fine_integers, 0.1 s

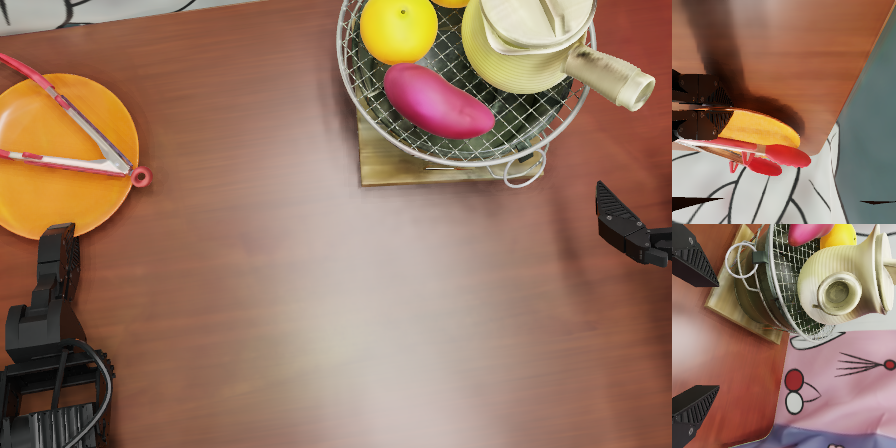R 369 -337 134, 76 23 -60, 29 -96 -1, 108. L 402 291 26, 85 -1 -53, 53 0 85, 5. Camera 206 3 920, 18 -3 -98, -15 -99 0
36921,-33693,13450,-26704,-3882,-13238,10780,40153,29112,2628,16091,16042,8827,466

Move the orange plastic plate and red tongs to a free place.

36921,-33693,13450,-26704,-3882,-13238,10780,40066,29117,1621,16148,16061,8814,0
